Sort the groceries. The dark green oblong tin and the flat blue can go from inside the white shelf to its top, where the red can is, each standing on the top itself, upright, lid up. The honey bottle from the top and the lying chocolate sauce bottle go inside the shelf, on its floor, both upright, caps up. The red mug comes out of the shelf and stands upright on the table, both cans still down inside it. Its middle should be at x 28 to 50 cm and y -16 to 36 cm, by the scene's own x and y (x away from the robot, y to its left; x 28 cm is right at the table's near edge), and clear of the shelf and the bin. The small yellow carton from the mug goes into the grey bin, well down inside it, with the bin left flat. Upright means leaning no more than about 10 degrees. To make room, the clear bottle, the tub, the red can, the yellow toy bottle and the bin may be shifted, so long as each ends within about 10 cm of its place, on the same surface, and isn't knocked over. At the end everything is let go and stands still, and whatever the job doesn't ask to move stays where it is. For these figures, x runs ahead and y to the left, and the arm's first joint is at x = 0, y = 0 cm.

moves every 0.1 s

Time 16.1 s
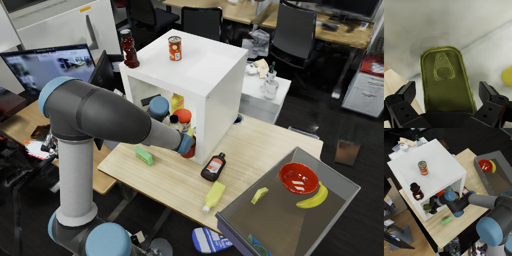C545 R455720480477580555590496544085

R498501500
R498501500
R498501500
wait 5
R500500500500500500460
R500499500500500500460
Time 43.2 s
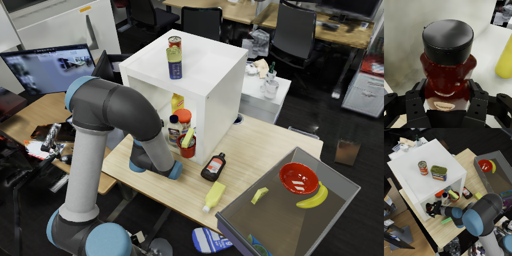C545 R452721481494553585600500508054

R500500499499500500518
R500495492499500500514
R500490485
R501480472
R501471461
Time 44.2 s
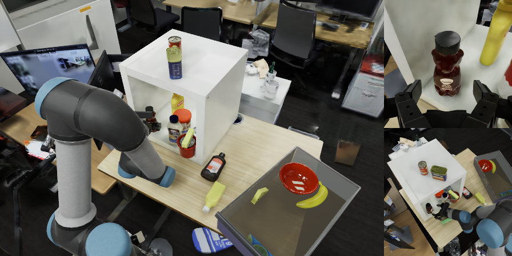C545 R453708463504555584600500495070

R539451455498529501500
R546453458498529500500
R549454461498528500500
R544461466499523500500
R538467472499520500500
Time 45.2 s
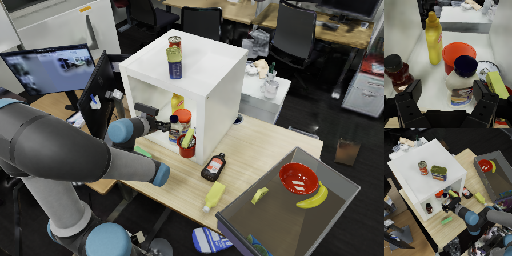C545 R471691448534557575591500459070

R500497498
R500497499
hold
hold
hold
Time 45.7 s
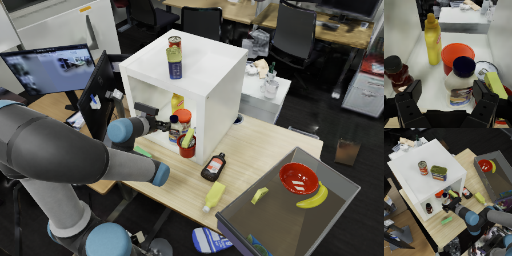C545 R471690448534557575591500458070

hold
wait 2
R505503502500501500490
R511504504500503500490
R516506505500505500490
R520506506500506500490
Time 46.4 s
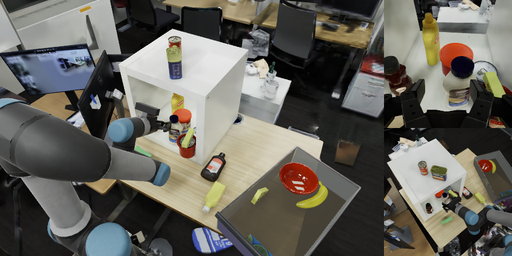C545 R473690448536557574590500457061

R522506506499507500500
R520505506499506500500
R518505507500505500500
R516505508500505500500
R514505508500504500500
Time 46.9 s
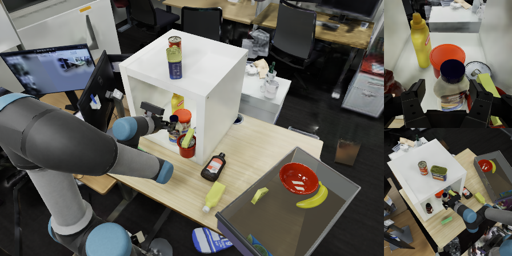C545 R478692450539557572588500452060

R513504509
R511504509
R510504509
R509504509
R508504509
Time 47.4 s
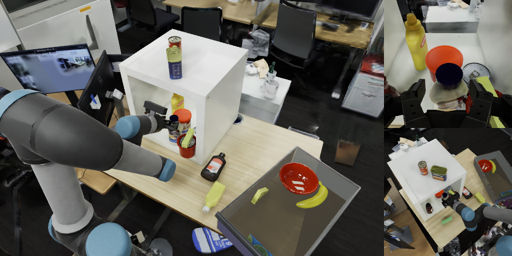C545 R481693452541557571587500450060

R507503508
R506503508
R506502507
R506502506
R505502506
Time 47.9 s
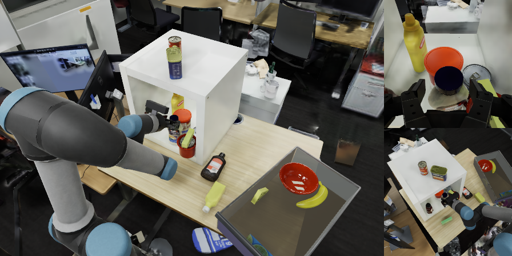C545 R482694454541557571586500450060

R505502505
R505502505
R504501505
R504501505
R504501504
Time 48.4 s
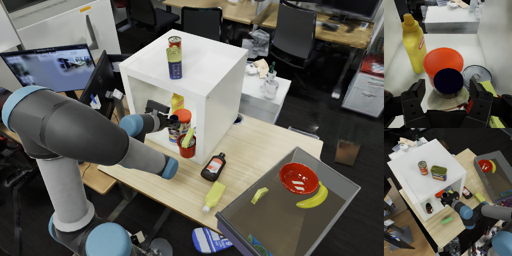C545 R483695455541557571586500450060

R504501504
R504501504
R504501504
R504502505
R504502505
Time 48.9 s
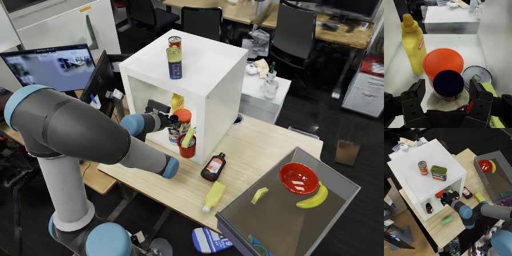C545 R483695456541557571586500450060

R504502504
R504501504
R503500503
R503500502
R502500501
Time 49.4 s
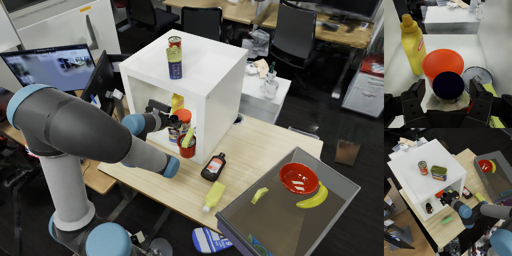C545 R484696457541557571586500450060

R502500501
R502500501
hold
hold
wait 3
R499500500500500500460
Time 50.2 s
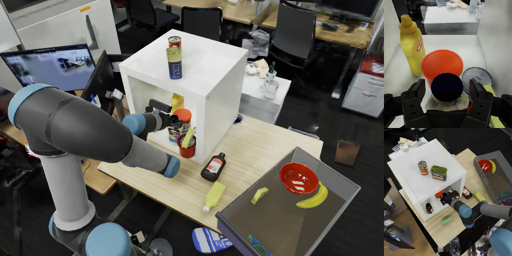C545 R484696458541557571586500450060

R499500500500500500460
R499500500500500500460
hold
R499500500500500500460
R499500500500500500462
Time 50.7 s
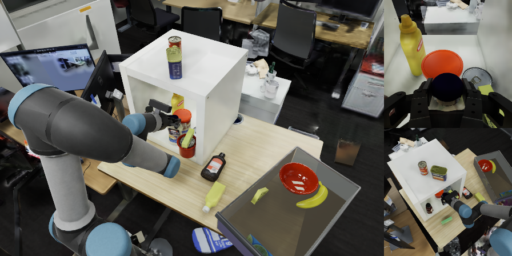C545 R484696458541557571586500450038

R500500500500500500462
R500500500500500500462
R497495503
R495490506
R490490509
R486490512
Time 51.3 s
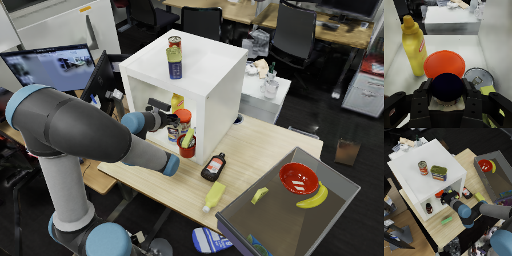C545 R483695459541558570586500449038

R484492513
R484494513
R483495513
R483497513
R484498512
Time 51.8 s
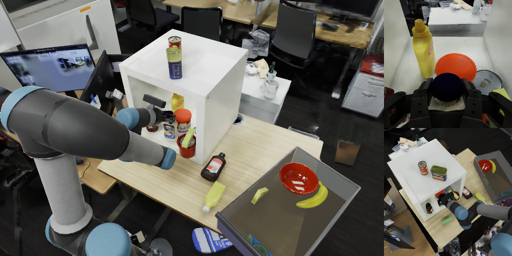C545 R478693462541557571586500450038

R485499512
R486499511
R487499510
R488499509
R490499508
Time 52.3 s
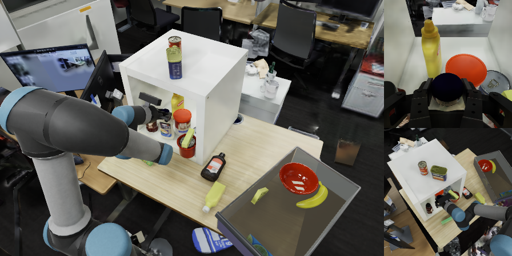C545 R474693465541557571586500450038

R491499507
R492499507
R493500506
R493500506
R494500505
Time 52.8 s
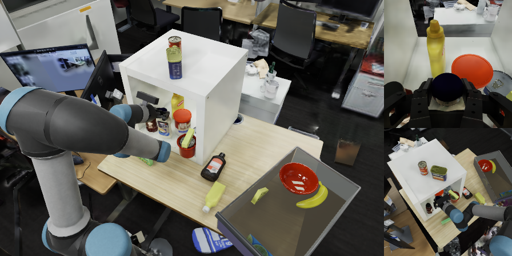C545 R471693467541557571586500450038

R495500505
R495500504
R496500504
R497501503
R498502503
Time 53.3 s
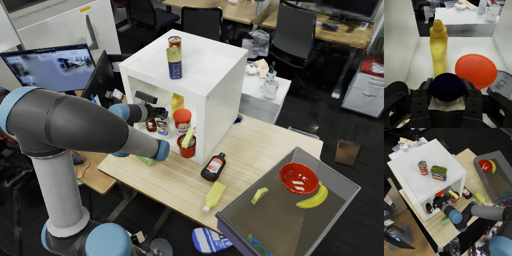C545 R469694468541557571586500450038

R499502502
R499503502
R500502502
R500502501
R500502501
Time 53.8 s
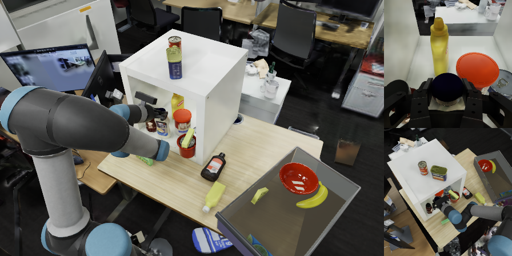C545 R469695468541558570586500450038

R500503501
R499503501
R499503501
R499503501
hold
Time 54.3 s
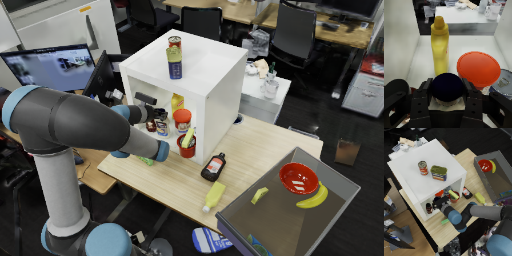C545 R469696468541557571586500449038

hold
hold
hold
hold
R500501500500500500522
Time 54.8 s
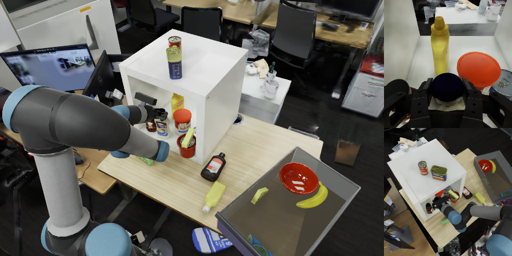C545 R469696469542557571586500449038

R500500500500500500522
R500500500500500500522
R500500500499500500522
R496495494499500500517
R493490488
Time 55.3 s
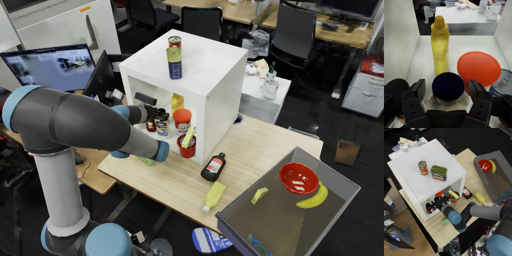C545 R469696468542557571586500449060

R489481478498499501500
R486474469497499502500
R492473468492497505500
R499474469487496507500
R502481477489496507500
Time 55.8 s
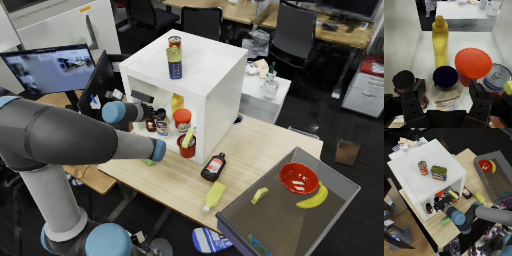C545 R466689461538563568587499451060

R503487484491497505500
R503491490495498503500
R502494495
R502495498
R502496499
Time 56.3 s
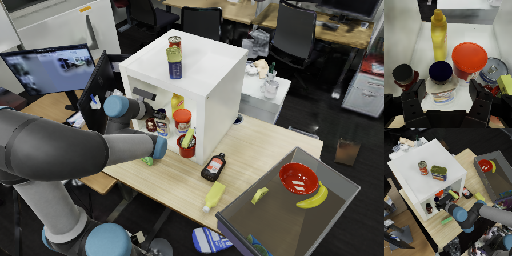C545 R467687458534569564588499453060

R501496500
R501497500
hold
hold
hold
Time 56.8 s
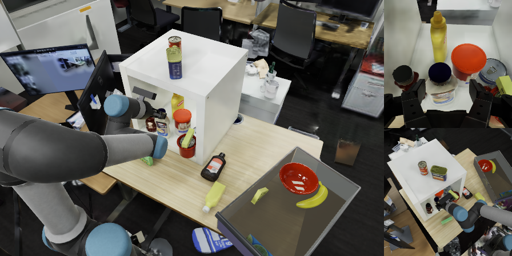C545 R467686457534568564588499453060

R508505495499500500500
R529514482496500501500
R553527462493499502500
R573538441491498504500
R581544427491497505500
R575542423492497505500
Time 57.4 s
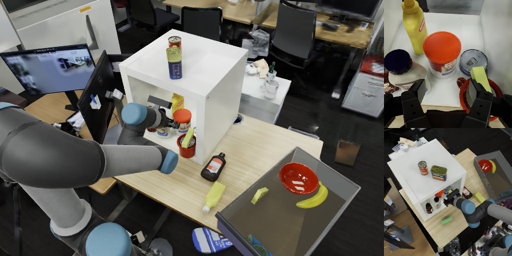C545 R484694446532573560589498455060

R558535434495497505500
R537524453497498504500
R521515471498499502500
R510509484
R504506492
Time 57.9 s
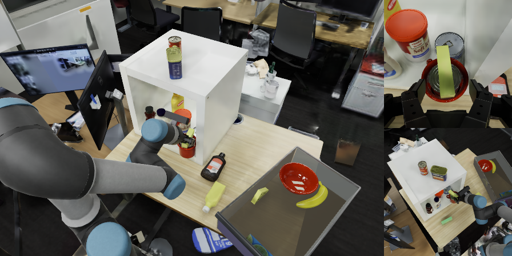C545 R496700433529576558590499456060

R501504496
R499503498
R498502499
R498502499
hold
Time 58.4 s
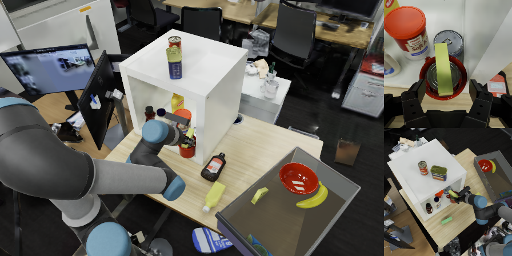C545 R496701432529576558590499456060

hold
hold
hold
hold
R500503502498499502480
R500506503495498503480
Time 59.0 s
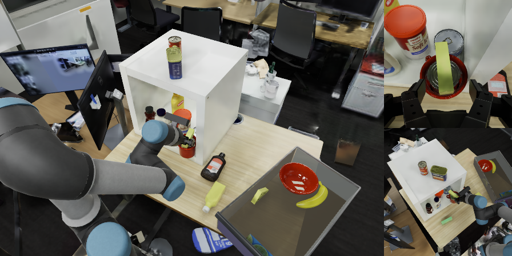C545 R496701432529577557590499456060

R501508504494498504480
R501510505493498504490
R501510505494498504494
R502510505494498503500
R502510505495498503500
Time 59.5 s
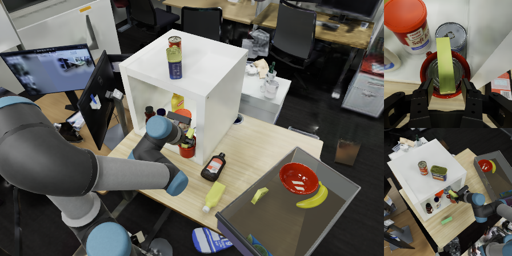C545 R496704433525581553591500458040

R502509505496499502500
R502508504497499502500
R502507504
R502507504
R502506504
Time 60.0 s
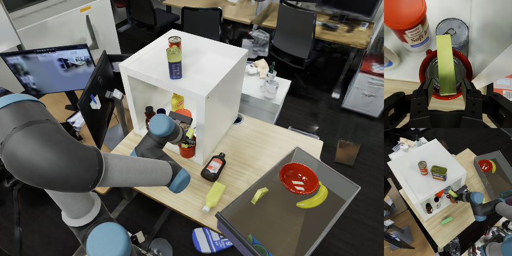C545 R496707434522583550591500459040

R502506504499499500500
R502504503
R502504503
R502503503
R502503503
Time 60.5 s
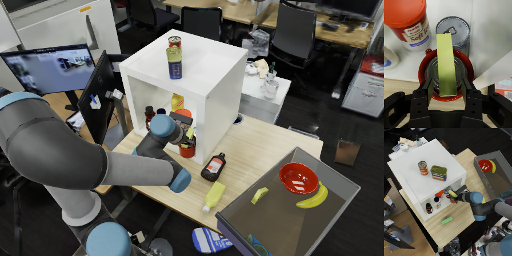C545 R496708435522584550591500459040

R502503503
R502504503
R502504503
R503504504
R503504504
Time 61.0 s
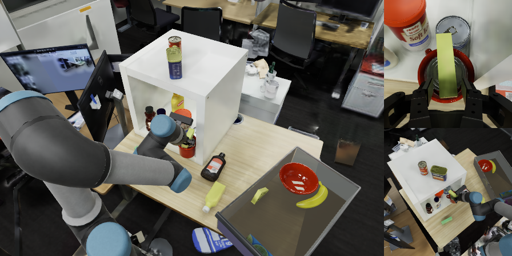C545 R496709435522584550592500460040

R503503504
R502503503
R502502503
R502501502
R502501502
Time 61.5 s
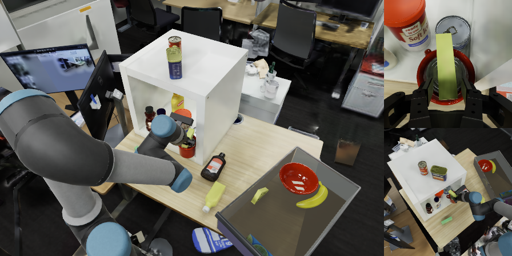C545 R497710436522584550592500460040

R501500501
R501500501
hold
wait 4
R500500500499500501460
R500500500499500501460
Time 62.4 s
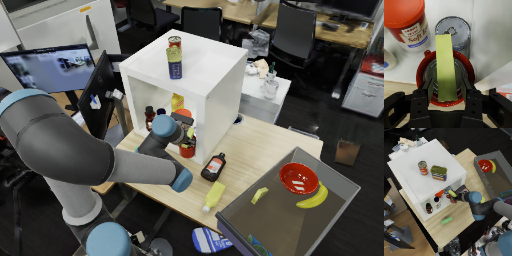C545 R497710436522584550592500460040

R500500500499500501460
hold
R500500500500500500475
R500499500500500500477
R500499500500500499477
R500499500500500499477
R499492496
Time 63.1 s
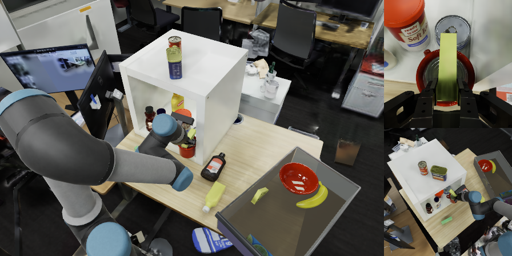C545 R497710436521584549592500460023

R497485493
R493477479
R488471466
R483464451
R479458440
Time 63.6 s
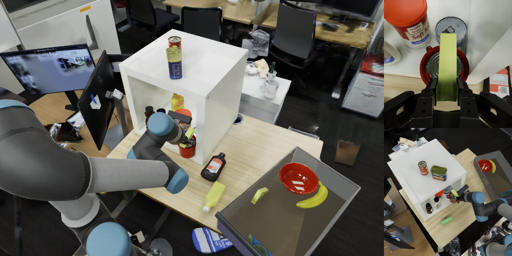C545 R495702429522584549592499460023

R478458436
R478458436
R480465445
R483471453
R487482468
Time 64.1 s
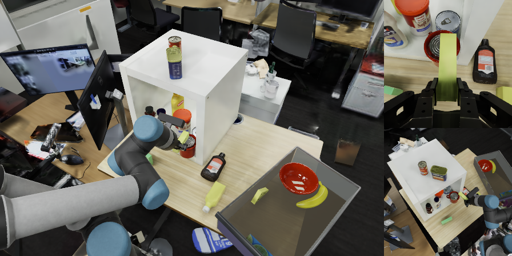C545 R489689412522584549592499460023

R492490480
R495496489
R498500494
R499501497
R499502498
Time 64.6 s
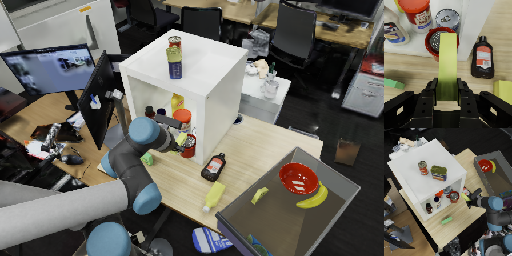C545 R488687408522584549592499460023

R499502499
R500502499
hold
hold
R511500500500502500490
R538498498500505500490
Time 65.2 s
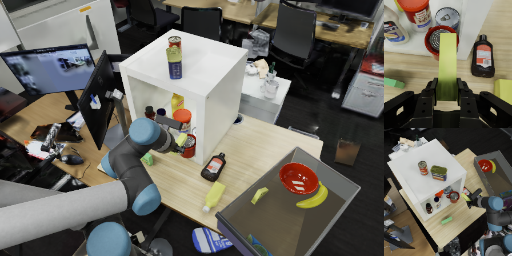C545 R489688408522584549591500459023

R579497493500509501490
R625498481499514501490
R611499482499512500490
R638504464499515500490
R604505469500511500490
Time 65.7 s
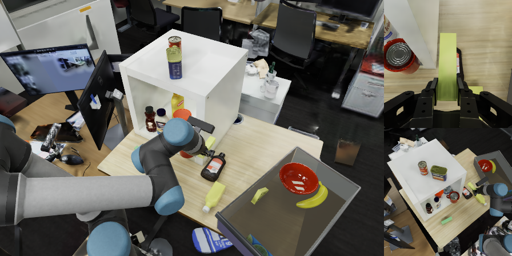C545 R518688404527585545586500449023

R625511450500514500490
R595509459500510500490
R610515442500512500490
R610518434500512500490
R587515445500510499490
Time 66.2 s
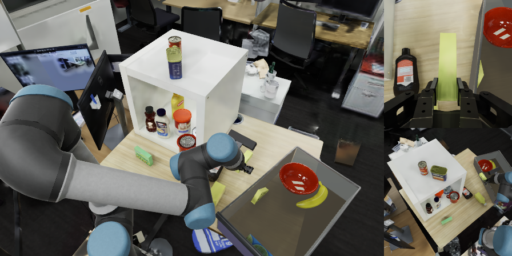C545 R551692390532585542579501438023

R571514451500508499490
R545509468500505499490
R528505480500503499490
R516502490
R509500495
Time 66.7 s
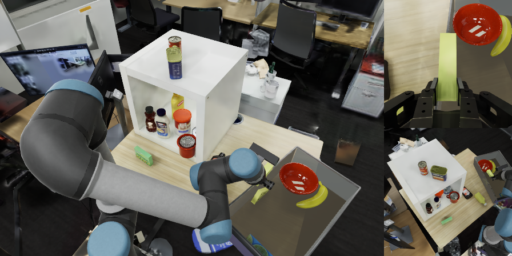C545 R564695380534585540575501434023

R505499498
R503499499
R503499500
R502499500
hold
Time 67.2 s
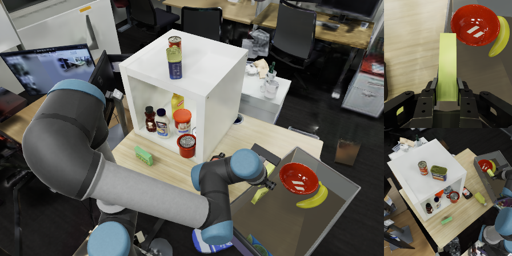C545 R566695380535585540575500434023

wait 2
R504509498
R515531489
R527562478500499501490
R534592466
R534613458500498501490
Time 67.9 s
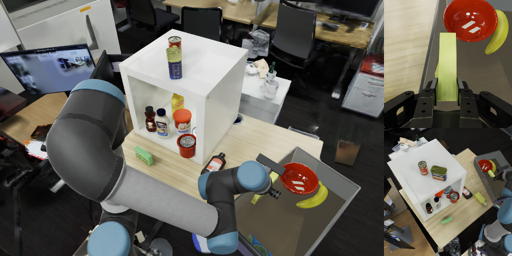C545 R572707376535585540575500434023

R524593465
R517589466
R509570473
R504550481
R501532488
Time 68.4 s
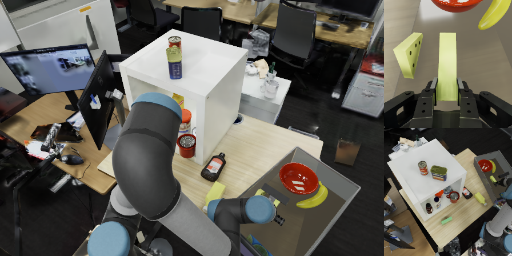C545 R578731366534585540576500435023

R499518494
R498509497
R498505499
R497503500
R497502500
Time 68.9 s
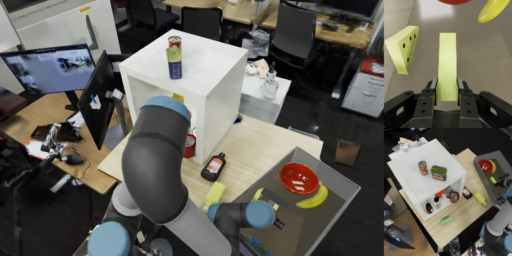C545 R578734365534585540576500435023

R498501500
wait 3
R501501500
R501502500500501500490
R501503500500502500490
R501504500500503500490
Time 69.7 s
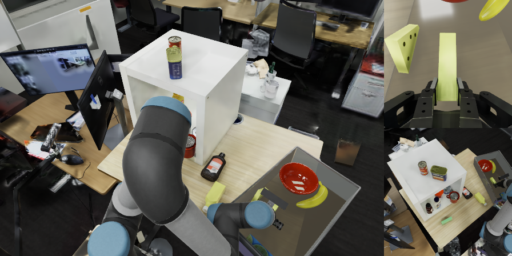C545 R578735365534585540576501435023

R500505500500504500490
R500505501499504500490
R500505501499503500490
R500504501
R500504501
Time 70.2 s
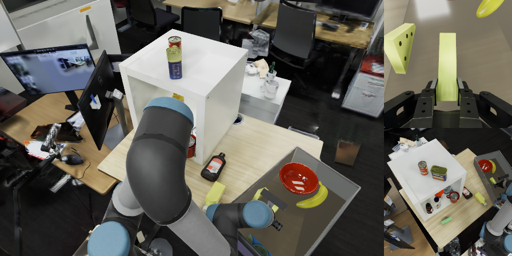C545 R578736365535585539574500432023

R500504501
R500504501
R500505501
R500505502
R500504502
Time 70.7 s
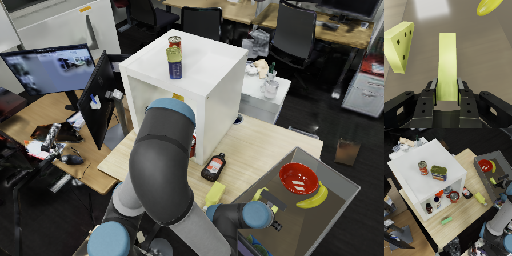C545 R578738365535585538573500432023

R500503502
R500502501
hold
hold
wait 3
R500499500500500500531
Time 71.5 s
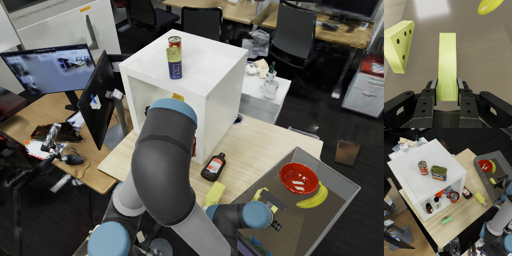C545 R578738365535585538573500432023

R500499500500500500531
R500499500500500500531
R500498500500500500531
R500489499500500500523
R499480499501500499508
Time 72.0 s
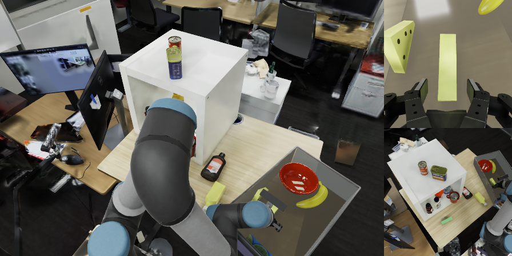C545 R578738365535586538573500432054

R495469499505497497500
R492460499510495494500
R488458500516491491500
R485458501521488489500
R483459502524486488500
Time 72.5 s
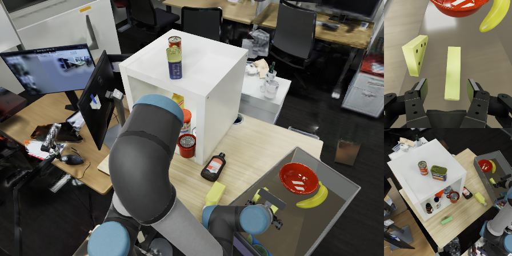C545 R575727365537578550578504437054

R481460502525485487500
R481460502526485486500
R481460502527485486500
R481460502527485485500
R481459502527486485500
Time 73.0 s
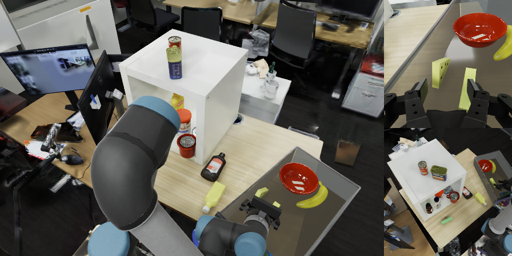C545 R569716366534556575588509453054

R481459501527486485500
R481459501527486485500
R482461501526486486500
R487468500521490489500
R488470499520490489500
